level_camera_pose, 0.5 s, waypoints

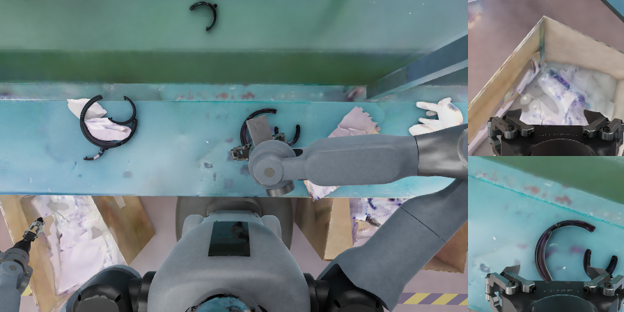R 53 944 -4, -6 99 14, 95 1 31, 101. L -717 1168 -308, -27 93 24, 61 -3 79, 96. Camera 1066, -1 100 -4, 100 1 0
R513736249494599514595501531101 L321792173473593524561497579096

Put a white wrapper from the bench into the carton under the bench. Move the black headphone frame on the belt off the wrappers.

R517735248491599512590503544103 L322775172471592528562495578096
